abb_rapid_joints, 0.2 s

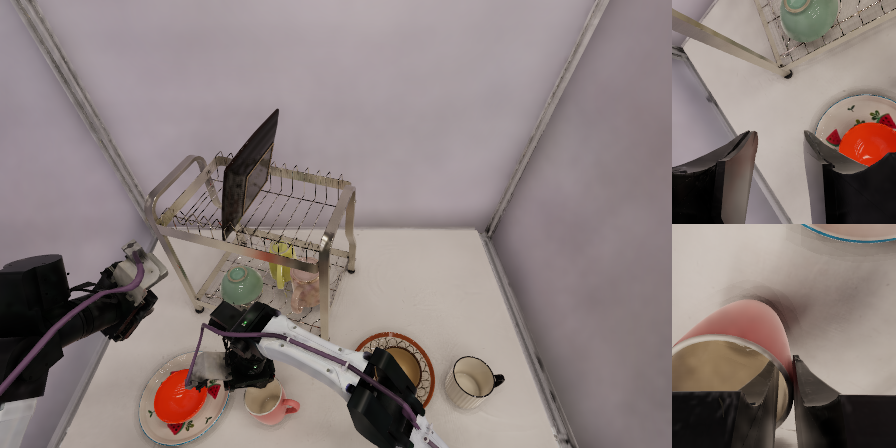R joints 60 134 123 -69 -18 -48, 212 122 85, -17 31 -94, 93 35 -5, 7. L joints 3 61 84 -58 17 42, 270 298 340, 77 -27 -58, -56 -72 -41, 32. Camera -51 -56 877, 69 1 -72, 1 -100 0
T_ROB_R: MoveAbsJ [59.6,133.7,123.5,-69.2,-18.2,-48.2], vmax, fine, tool0;
T_ROB_R: g_MoveTo 7.2;
T_ROB_L: MoveAbsJ [3.3,60.8,84.1,-57.9,17.4,42.5], vmax, fine, tool0;
T_ROB_L: g_MoveTo 32.2;

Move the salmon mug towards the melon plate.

T_ROB_R: MoveAbsJ [59.9,134.9,128.0,-69.1,-20.3,-51.2], vmax, fine, tool0;
T_ROB_R: g_MoveTo 0.0;
T_ROB_L: g_MoveTo 32.8;
